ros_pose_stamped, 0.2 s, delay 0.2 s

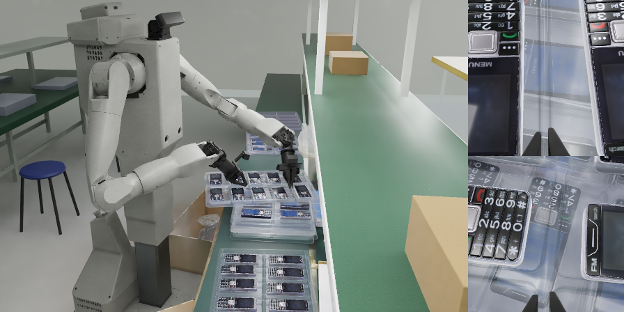R 439 30 147, 59 35 -73, 52 -85 1, 7. L 625 81 142, 27 -60 -75, -92 -40 -1, 4. Camera 996 -1664 920, -31 89 -34, 94 34 0
right_pose: {position: {x: 0.4388, y: 0.0300, z: 0.1469}, orientation: {x: -0.894, y: -0.252, z: -0.357, w: 0.095}}
right_gripper: {position: 0.0067}
left_pose: {position: {x: 0.6249, y: 0.0808, z: 0.1418}, orientation: {x: 0.782, y: -0.515, z: 0.295, w: 0.190}}
left_gripper: {position: 0.0042}

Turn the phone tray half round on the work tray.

right_pose: {position: {x: 0.4490, y: 0.0125, z: 0.1546}, orientation: {x: -0.868, y: -0.324, z: -0.355, w: 0.125}}
right_gripper: {position: 0.0000}
left_pose: {position: {x: 0.6106, y: 0.1126, z: 0.1475}, orientation: {x: 0.840, y: -0.405, z: 0.325, w: 0.157}}
left_gripper: {position: 0.0000}
